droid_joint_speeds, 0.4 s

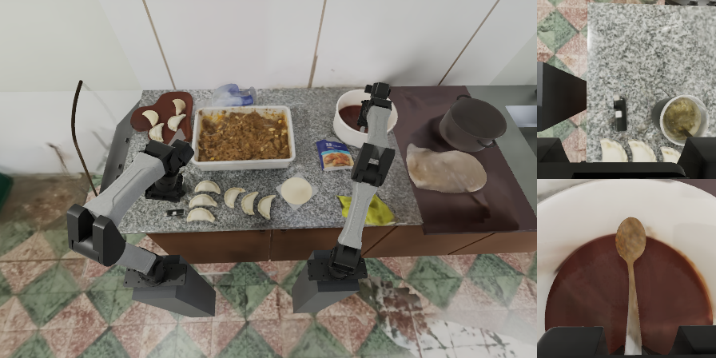R joints -18 148 142 -47 0 0, 572 -494 68, 56 -19 -81, -32 -95 0, 16. L joints -25 84 73 -85 -21 -117, 227 228 145, 6 38 -92, 100 0 7, 37. Camera -199 -46 992, 49 -3 -87, -4 -100 2

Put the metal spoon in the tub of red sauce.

[0.00, 0.01, 0.01, 0.00, 0.01, -0.01, 0.56, 0.00, 0.00, 0.00, 0.00, 0.00, 0.00, 0.46]
